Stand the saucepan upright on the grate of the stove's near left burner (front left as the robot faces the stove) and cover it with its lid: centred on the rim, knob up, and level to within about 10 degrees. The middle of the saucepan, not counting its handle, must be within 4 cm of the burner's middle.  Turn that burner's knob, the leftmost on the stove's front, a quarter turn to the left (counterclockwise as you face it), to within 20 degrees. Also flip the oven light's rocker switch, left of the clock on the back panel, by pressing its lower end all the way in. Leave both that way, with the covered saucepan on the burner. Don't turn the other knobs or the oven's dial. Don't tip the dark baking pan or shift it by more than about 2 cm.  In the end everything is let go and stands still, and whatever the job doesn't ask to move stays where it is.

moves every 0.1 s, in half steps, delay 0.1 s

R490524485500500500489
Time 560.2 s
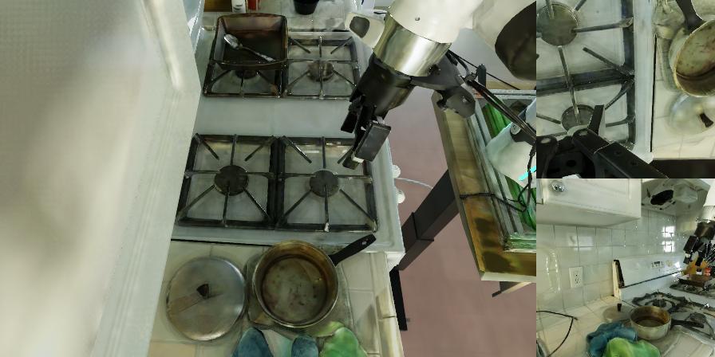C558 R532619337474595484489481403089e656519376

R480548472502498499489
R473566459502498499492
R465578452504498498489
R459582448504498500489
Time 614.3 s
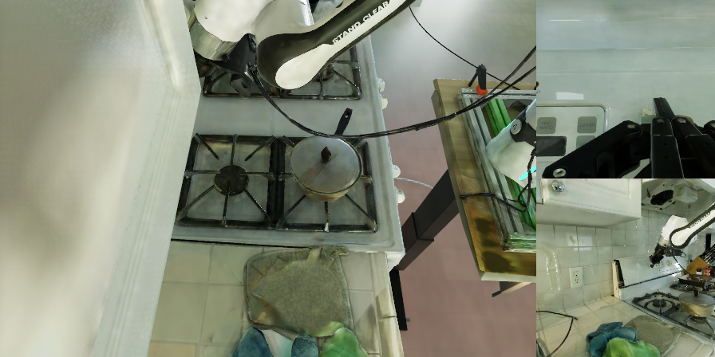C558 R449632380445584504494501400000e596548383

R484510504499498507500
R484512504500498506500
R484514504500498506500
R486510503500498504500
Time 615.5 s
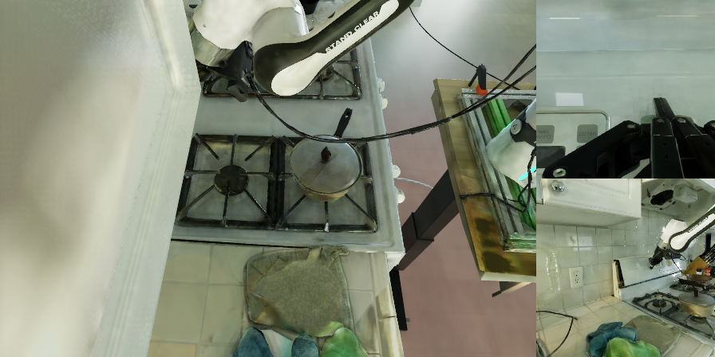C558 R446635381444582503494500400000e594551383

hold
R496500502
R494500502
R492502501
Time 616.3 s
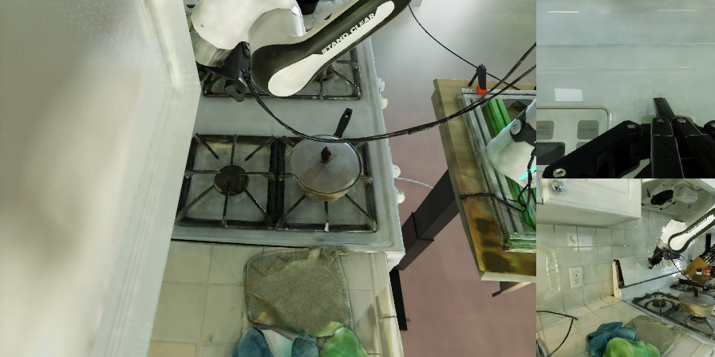C558 R445635381443582504495501400000e593552384

R490504497
R490504497
R488502498
R487502499
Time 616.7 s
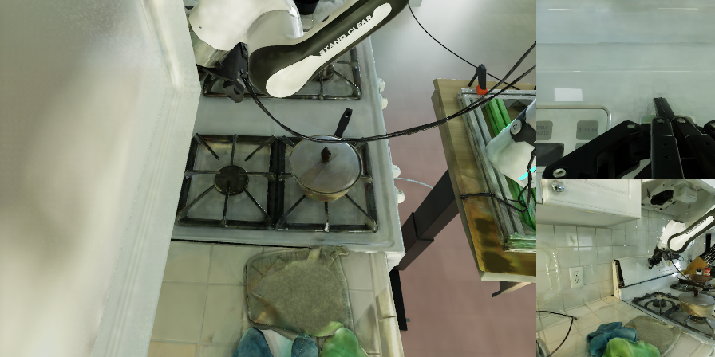C558 R444636382443582504495501400000e592553384

R484500498
R500500500500500500500
hold
hold
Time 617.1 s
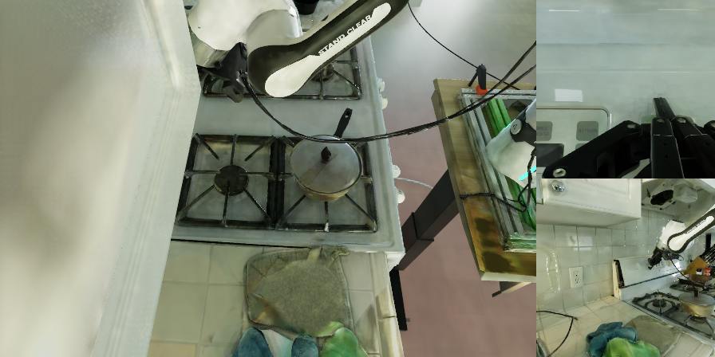C558 R444636382443582504495501400000e592553384

hold
R515492500
R530486499
R534454484
R541422468
R542430470
R542452476
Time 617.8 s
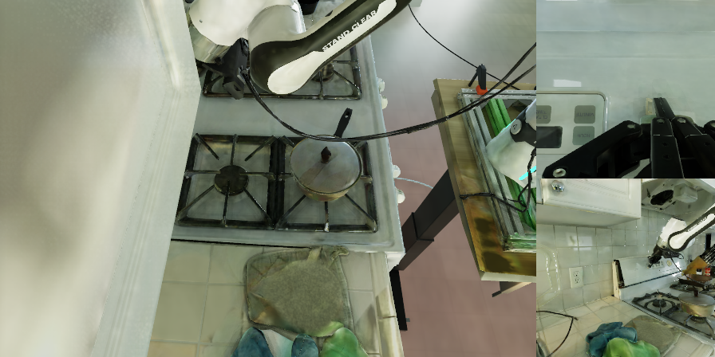C558 R444628379440580503497501400000e594550383

R542482487499504492500
R537502496498504490500
R536508498498504490500
R534506499499504492500
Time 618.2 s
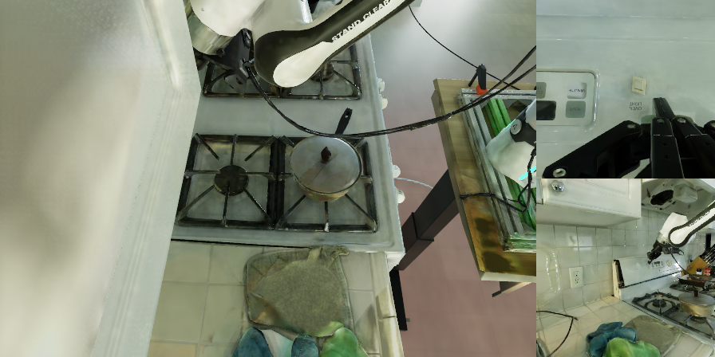C558 R446626378441580503497501400000e596547382

R527500498500504494500
R521494498
R512494497
R506496500
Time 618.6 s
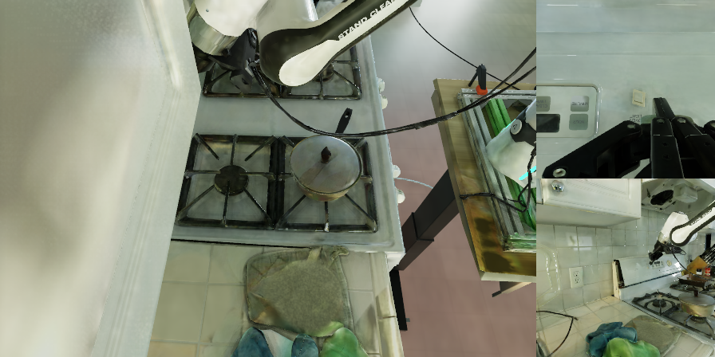C558 R449626378443582503495501400000e598546382

hold
R496504502
R494504500
R493502499
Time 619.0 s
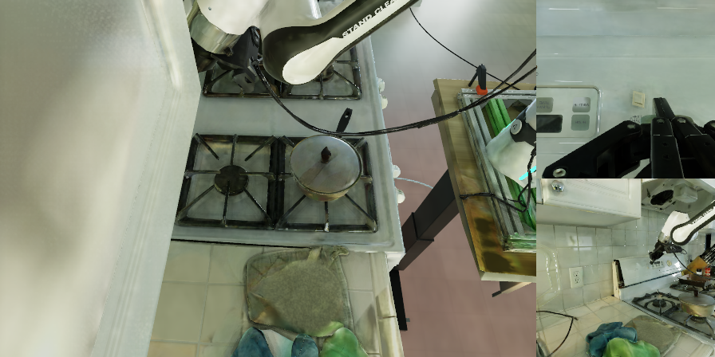C558 R450626378443582504495501400000e599545382

R493502499
R493502499
R494502500
R494502500
R494502500
R494502500
R494500500
R494500500
R492498501
R492498501
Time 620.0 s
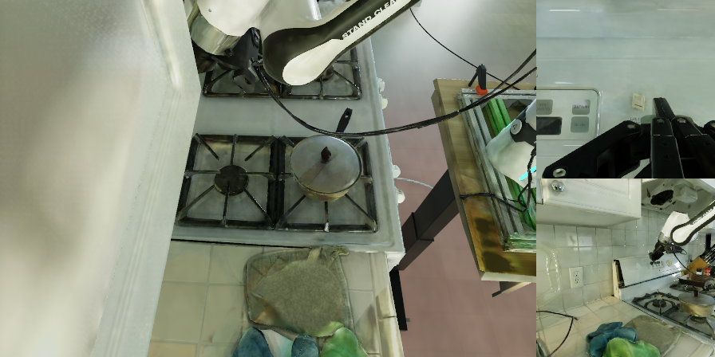C558 R450627378443582504495502400000e599545382

R494498500
R496498500
R496498500
hold
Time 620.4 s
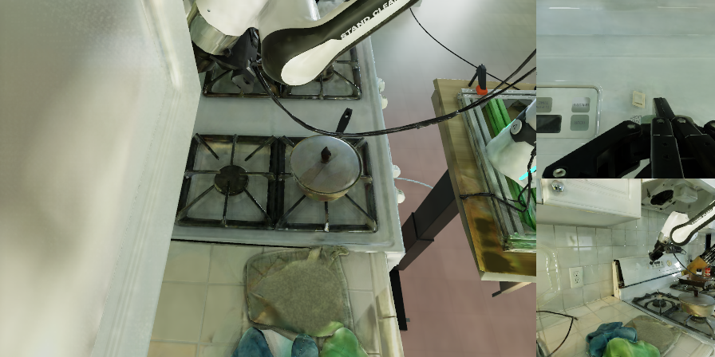C558 R449626378443582504495502400000e598545382

hold
hold
hold
hold
R530504494500500496514
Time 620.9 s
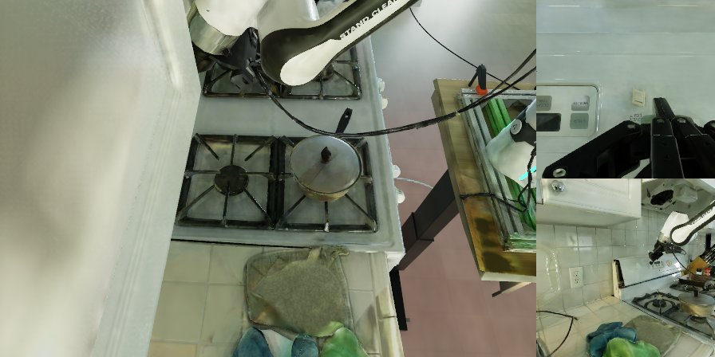C558 R449626378443582504495501400000e598545382

R560508488501500493500
R591512485504500490500
R593508486504500490490
R607502487504502490493
